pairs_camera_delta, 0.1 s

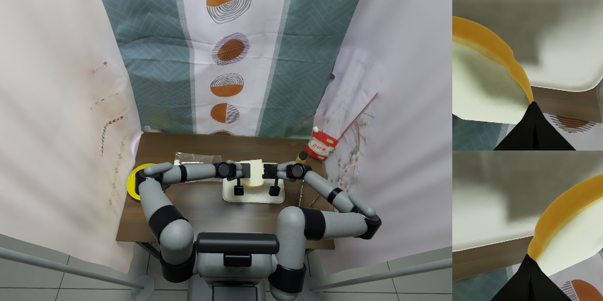R 186 102 1220, -36 8 93, -93 -7 -35, 0. L 72 100 1219, 16 10 98, -99 1 16, 0. Camera 1186, 1 -53 -85

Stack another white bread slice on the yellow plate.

R: position x=-59 y=-22 z=-15 rotation rx=+0.5 ry=-2.5 rz=-0.2 | L: position x=-51 y=-19 z=-17 rotation rx=+0.5 ry=-2.1 rz=-1.5
